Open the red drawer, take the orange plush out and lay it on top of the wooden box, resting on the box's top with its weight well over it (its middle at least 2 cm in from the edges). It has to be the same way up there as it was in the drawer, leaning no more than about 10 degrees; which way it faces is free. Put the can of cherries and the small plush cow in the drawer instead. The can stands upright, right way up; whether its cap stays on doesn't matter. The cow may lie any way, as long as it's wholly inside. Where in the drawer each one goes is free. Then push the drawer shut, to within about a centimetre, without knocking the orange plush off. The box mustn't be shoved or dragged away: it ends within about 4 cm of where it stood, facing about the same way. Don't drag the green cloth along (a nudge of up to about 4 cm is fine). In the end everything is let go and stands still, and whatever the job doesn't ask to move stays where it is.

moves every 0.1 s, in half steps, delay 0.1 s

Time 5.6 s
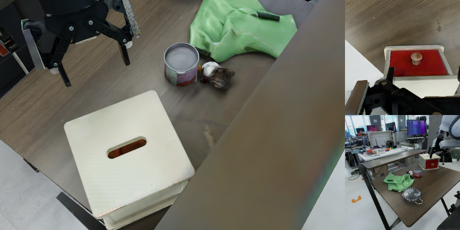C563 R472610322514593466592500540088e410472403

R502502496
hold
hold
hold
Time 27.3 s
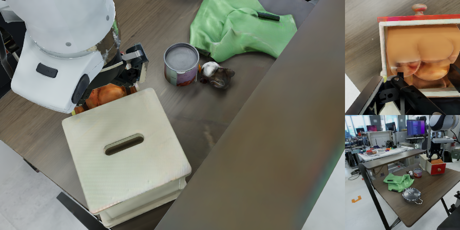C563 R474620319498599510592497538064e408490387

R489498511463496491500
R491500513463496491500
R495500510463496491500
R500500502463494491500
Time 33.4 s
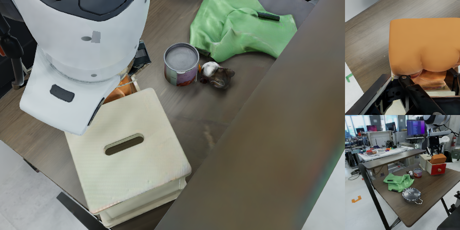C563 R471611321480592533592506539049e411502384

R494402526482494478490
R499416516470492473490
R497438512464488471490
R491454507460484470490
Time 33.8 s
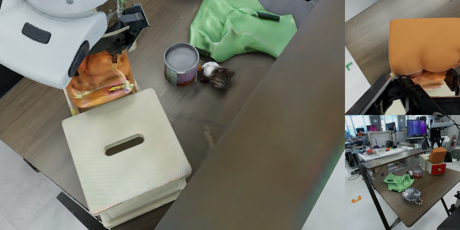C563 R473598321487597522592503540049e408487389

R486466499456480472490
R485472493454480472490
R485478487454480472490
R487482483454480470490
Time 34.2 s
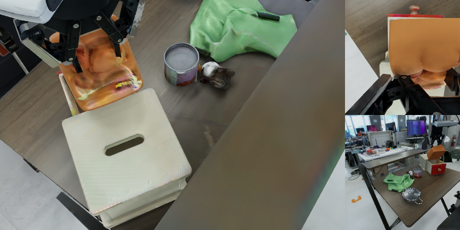C563 R475594318499600500589501545049e403474396

R490486479454480470490
R492488475454480470490
R494490471452480470490
R497488470452482472490
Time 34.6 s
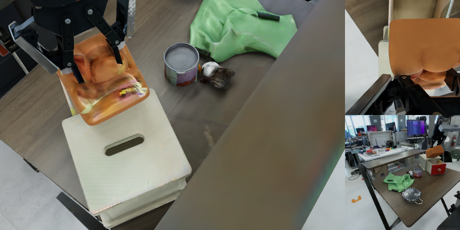C563 R476594313514596477586499551049e401469399

R503492464452484472490
R511496461454486470490
R522504452460488470490
R525512446466492475490
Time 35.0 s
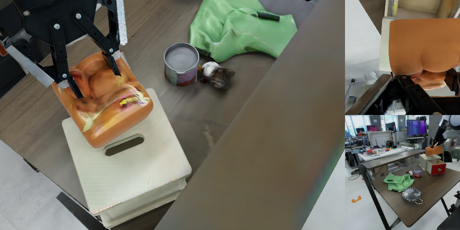C563 R477594307529586458582500558049e403470399

R525514444472494479490
R525510446475496482490
R526506450481496484490
R524504454485498487490
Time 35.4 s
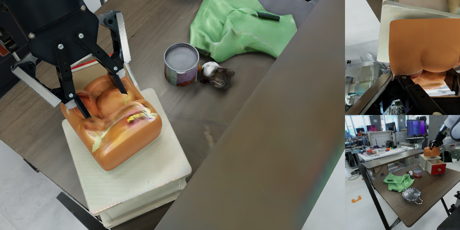C563 R480598302538577449580500560049e408477396

R520500458487498489490
R515498461489500491490
R511498465489500491490
R506502472491500493490
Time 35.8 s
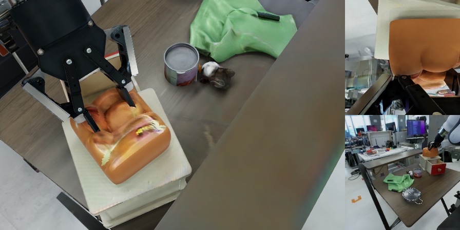C563 R482600298541574447579500561049e410482394

R504506480493500493490
R501506484493500493490
R501504486494500495490
R499502488494502495490
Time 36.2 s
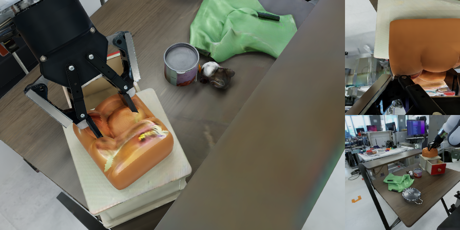C563 R483601297542573446579500561049e411484393

R499502488494502495490
R499502488496502496490
R499502488496502496490
R497500490
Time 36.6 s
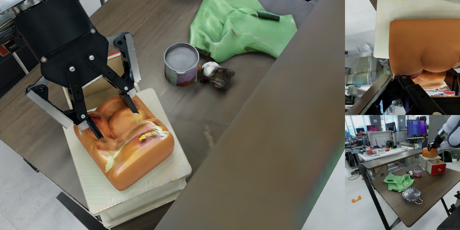C563 R483601297542572445579500561049e411485393

R497500492
R497500494
R496500496
hold
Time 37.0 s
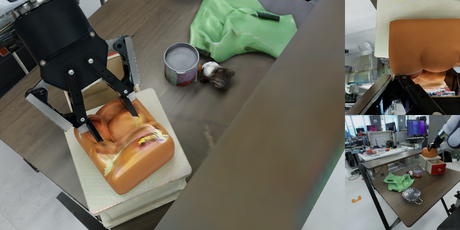C563 R483601296543571444580499560049e411486393

hold
hold
hold
hold
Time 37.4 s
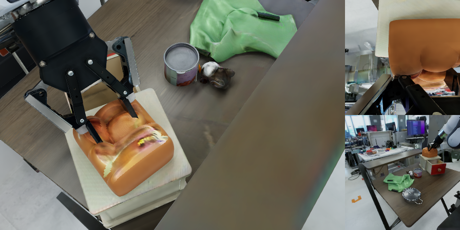C563 R483601295543571444579500561049e411486392

hold
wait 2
R502498504
R502498504
R502498504500500500517
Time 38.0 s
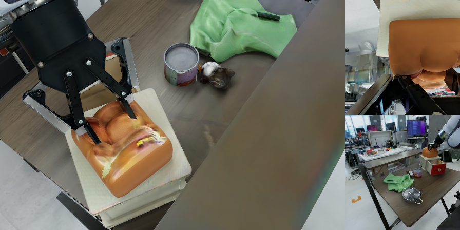C563 R482601295543571444579500561049e411486392

R502498504500500500517
R502498504500500500517
R502498502500500500512
hold
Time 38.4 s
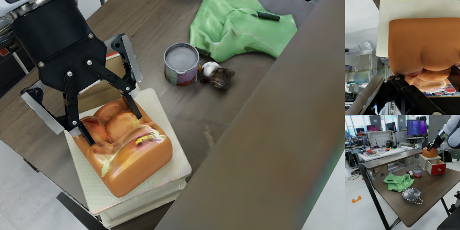C563 R483601295543571444579500561065e411486392

hold
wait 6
R486476517502500502500
R473454534
R467436551506500505500
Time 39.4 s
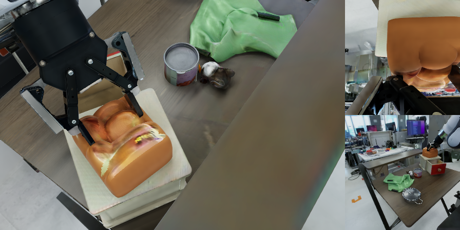C563 R483600296543571444579500561066e411484393

R466424563509500507500
R489438577517500514509
R510460589524498520509
R528474591528498523507
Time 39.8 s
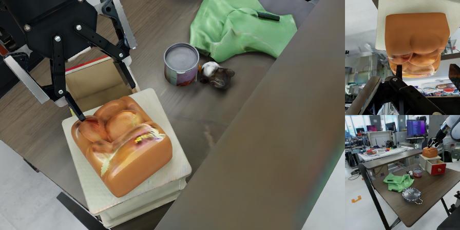C563 R481592303541574447579500561072e408476398

R536484589528500524513
R537488585528502524513
R535492577528504523511
R540500574528504521500
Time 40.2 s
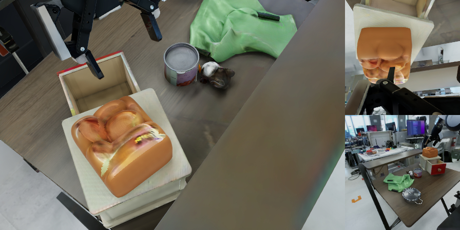C563 R488590317533585459577501563087e407468405

R540508570528506521500
R533510555525506518500
R530530547523506518500
R529550541521506518500
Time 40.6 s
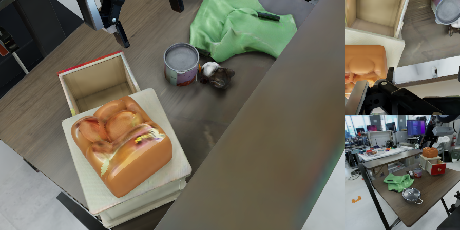C563 R494592329525592471577500564088e408467408

R525562534519508516500
R529578531517508515500
R532584527517508515500
R532582523517508514500
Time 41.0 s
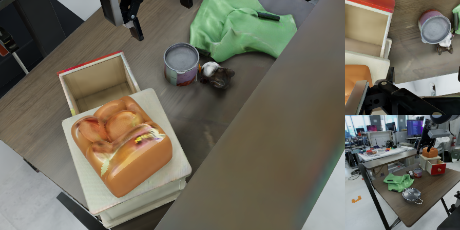C563 R498600338517596480576500565088e411470407

R525560510511508511500
R522550506509508509500
R516542503509510509500
R514538505509510509500
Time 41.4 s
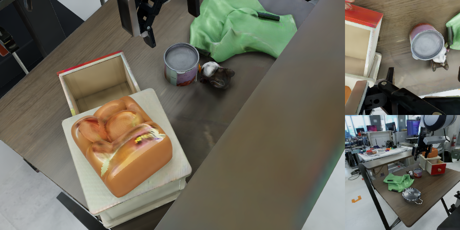C563 R501609343513598486576500565088e416476405

R514534503507508509500
R512530501505508508500
R510526499505508506500
R508522497505510506500
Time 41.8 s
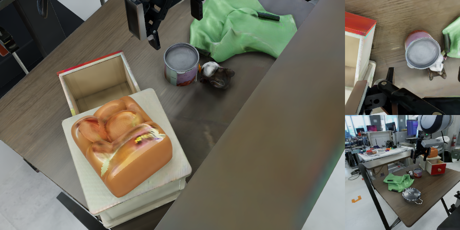C563 R502614345510599489576499565088e418479404

R508520497503510506500
R506520497503510506500
R506520497503508506500
R505516494503508506500
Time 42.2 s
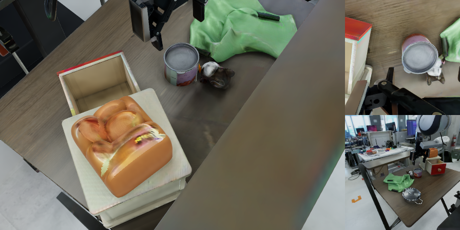C563 R503616347508599491576499565088e419481404

R505510490502508504500
R503506488502508504500
R501504486502508504500
R501504488502508504500
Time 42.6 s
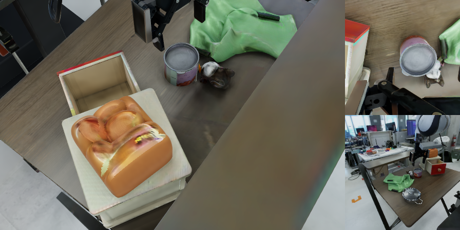C563 R503617348508599492576499565088e420482404

R501504488502508504500
R501504488500508502500
R501504490
R499504492
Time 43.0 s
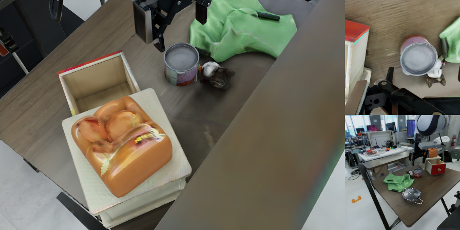C563 R504617347507600493578499563088e420483403

R497502494
R496500496
R496498496
R496498498
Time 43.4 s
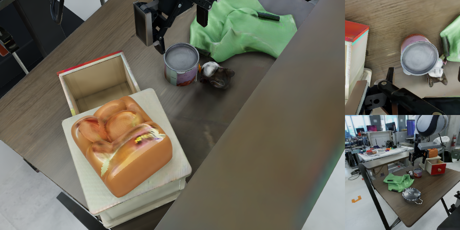C563 R504618346506600493579499562088e421484403

R496498498
hold
hold
hold
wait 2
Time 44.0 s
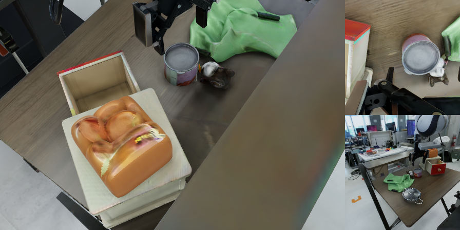C563 R504618346506600492578500562088e421484403

R502522498
R505540494
R506544495
R511550491
R515548489
